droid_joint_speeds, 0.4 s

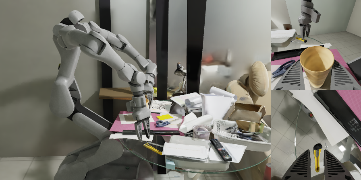R joints 41 -59 -148 -122 -14 -17 53, 438 -300 52, 16 -14 -98, 66 75 0, 46. L joints 17 60 88 -88 -43 -16 -56, 396 21 102, -15 -86 -49, -99 17 0, 99. Camera 541 -1764 865, -10 93 -34, 99 10 0

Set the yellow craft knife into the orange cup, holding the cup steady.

[-0.07, 0.03, 0.01, 0.07, 0.00, 0.01, -0.06, 0.60, 0.00, 0.00, -0.01, 0.00, -0.01, -0.01, 0.00, 0.51]
